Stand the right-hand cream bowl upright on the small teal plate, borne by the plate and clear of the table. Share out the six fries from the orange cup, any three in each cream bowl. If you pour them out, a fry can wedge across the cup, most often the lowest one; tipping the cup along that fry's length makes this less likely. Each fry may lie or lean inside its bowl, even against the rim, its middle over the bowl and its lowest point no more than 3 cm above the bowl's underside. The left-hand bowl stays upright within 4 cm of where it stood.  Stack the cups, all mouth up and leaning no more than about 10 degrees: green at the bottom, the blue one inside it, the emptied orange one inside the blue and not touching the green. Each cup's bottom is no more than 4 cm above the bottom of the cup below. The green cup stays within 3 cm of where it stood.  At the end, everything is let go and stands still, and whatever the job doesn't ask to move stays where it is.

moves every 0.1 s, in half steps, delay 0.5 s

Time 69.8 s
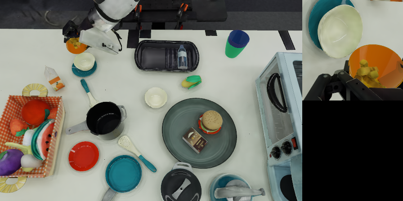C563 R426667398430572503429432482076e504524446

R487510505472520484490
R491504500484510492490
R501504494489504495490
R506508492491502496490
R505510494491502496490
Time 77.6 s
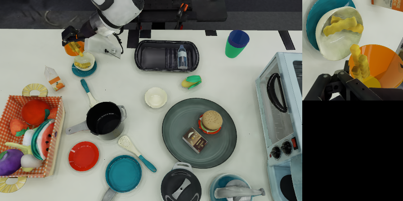C563 R424667395426567503435430470076e505525443

hold
R497502496
R497502496
R497502496
R496502498
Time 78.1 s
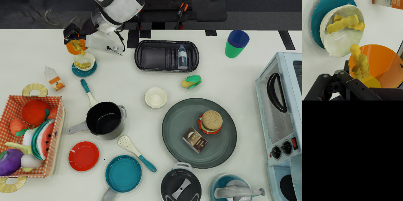C563 R426666396427568502434430472076e505524445

R496502498
R496502498
R496502498
R499504497
R499504497
R499504497
R499504497
R499502497
R497502496
R497502496
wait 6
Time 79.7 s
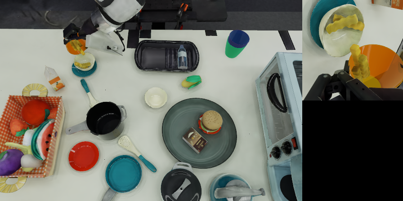C563 R426666396426567502435430471076e505524445

R500496491519486512490
R500490482537472525490
R501484476551464537490
R504482473556462544490
R501496494513494511490
R496510518468526475490
R487506527462532468490
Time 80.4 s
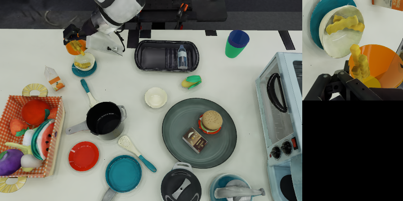C563 R425666396425566501437429468076e506525444

R481496529472526475490
R488486521487514487490
R504486511495508493490
R511490510497504496490
R513492511
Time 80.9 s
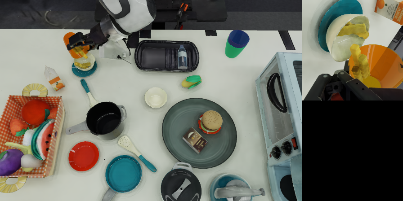C563 R428667393420560501446428456076e510528440

R510494512
R508494511
R504494509
R499496506
R496498503
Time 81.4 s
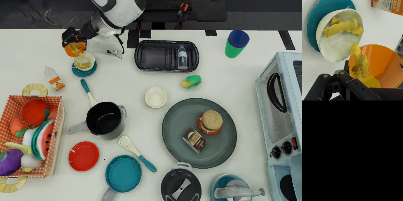C563 R424667394424565501438429467076e506526443

R495500502
R495500502
R496500500
R496500500
R496500498
